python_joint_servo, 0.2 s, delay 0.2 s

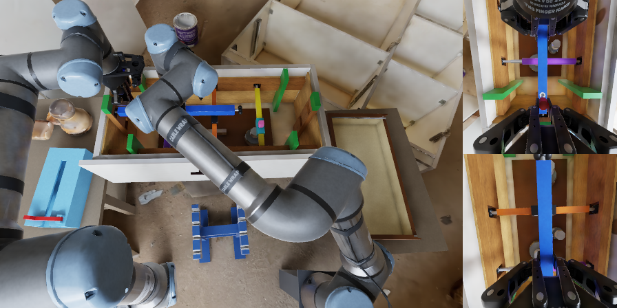R joints -39 -133 -42 -95 90 136, 594 176 748, -1 -1 -100, -100 -7 1, 27. L joints -77 -100 -82 -88 90 99, 583 342 810, 0 0 -100, -100 -7 0, 20. Camera 148 6 1476, 37 -1 -93, 4 -100 2
right.servo_j([-0.679, -2.326, -0.734, -1.666, 1.574, 2.382])
right.gripper.move(0.027)
left.servo_j([-1.343, -1.751, -1.429, -1.534, 1.571, 1.724])
left.gripper.move(0.020)

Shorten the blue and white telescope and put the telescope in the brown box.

right.servo_j([-0.672, -2.337, -0.712, -1.671, 1.576, 2.390])
right.gripper.move(0.000)
left.servo_j([-1.337, -1.752, -1.431, -1.533, 1.571, 1.732])
left.gripper.move(0.001)
